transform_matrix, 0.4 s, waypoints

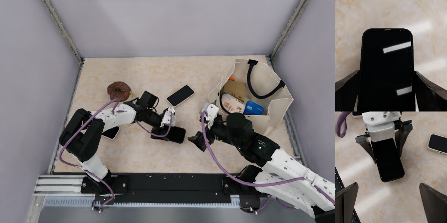R 171 -83 221, 49 80 -35, 85 -52 -1, 86. L 227 22 72, -21 -81 -55, -97 25 0, 75. Camera -163 -5 955, 49 4 -87, 1 -100 -4
right matrix: 0.191 0.852 0.488 0.171 0.289 -0.524 0.801 -0.083 0.938 -0.012 -0.346 0.221; gripper: 0.086
left matrix: -0.135 -0.968 -0.212 0.227 -0.532 0.252 -0.808 0.022 0.836 0.004 -0.549 0.072; gripper: 0.075

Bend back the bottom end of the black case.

right matrix: 0.121 0.911 0.394 0.173 0.258 -0.412 0.874 -0.047 0.959 -0.004 -0.285 0.207
left matrix: -0.133 -0.948 -0.289 0.207 -0.477 0.316 -0.820 0.061 0.869 0.029 -0.494 0.105; gripper: 0.060
